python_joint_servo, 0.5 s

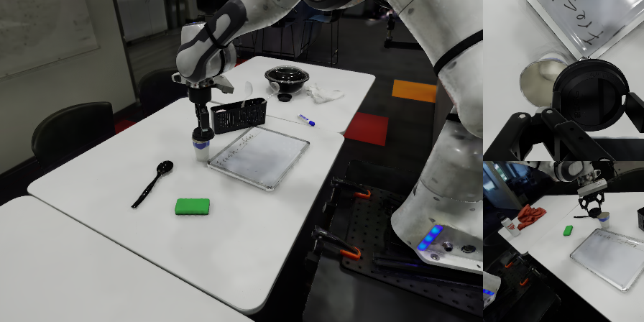R joints -15 50 -1 -84 1 133 -59, 693 -182 151, 0 1 -100, -66 75 1, 68. Camera 193 566 654, 34 -74 -58, -91 -42 0
arm.servo_j([-0.255, 0.878, -0.009, -1.461, 0.026, 2.327, -1.023])
arm.gripper.move(0.068)

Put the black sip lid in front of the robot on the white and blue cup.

arm.servo_j([-0.279, 1.060, -0.012, -1.201, 0.024, 2.251, -1.046])
